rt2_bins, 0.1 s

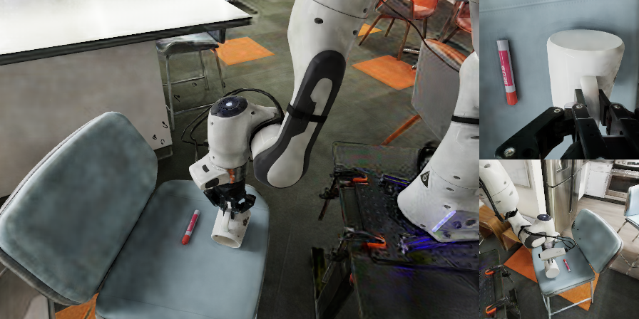R 501 36 119, 0 -3 -100, -98 17 0, 19. Camera 439 504 759, 6 -73 -68, -99 -12 3

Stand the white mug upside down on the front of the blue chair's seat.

0 129 136 128 113 131 128 255
